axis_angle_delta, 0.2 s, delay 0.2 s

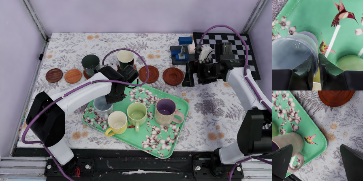R 337 -212 156, 43 50 -75, 41 -85 -33, 89. L 269 135 114, 40 28 -87, 34 -93 -14, 6. Camera -176 4 948, 51 3 -86, 1 -100 -2

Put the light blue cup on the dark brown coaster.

right position: 0.0 0.0 0.0; rotation: 0.32 -0.65 0.69 0.1
left position: 0.4 0.1 0.7; rotation: 0.09 -0.97 -0.24 1.4; gripper: 0.0
